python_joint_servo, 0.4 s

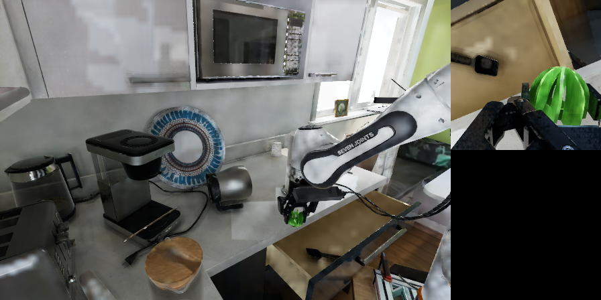R joints -23 -18 1 -154 1 138 35, 374 -147 58, 2 -1 -100, 84 54 1, 60. Camera 324 535 568, 40 -84 -36, -90 -43 0
arm.servo_j([-0.395, -0.321, 0.022, -2.683, 0.016, 2.404, 0.613])
arm.gripper.move(0.060)

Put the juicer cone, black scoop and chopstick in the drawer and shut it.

arm.servo_j([-0.481, -0.440, -0.027, -2.859, -0.010, 2.439, 0.573])
arm.gripper.move(0.020)
